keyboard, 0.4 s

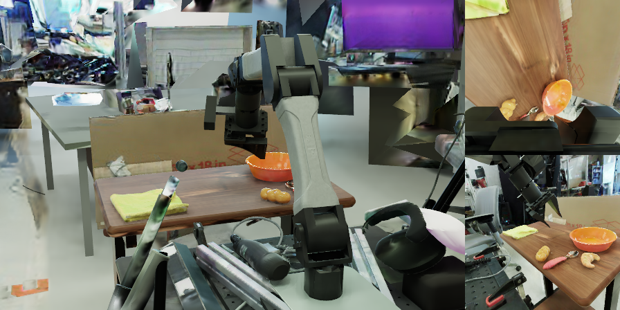R 75 386 1377, -3 86 52, 4 -52 86, 53. Camera 501, 0 28 96, 100 0 0

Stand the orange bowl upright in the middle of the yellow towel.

> d14 f5 w13 e1
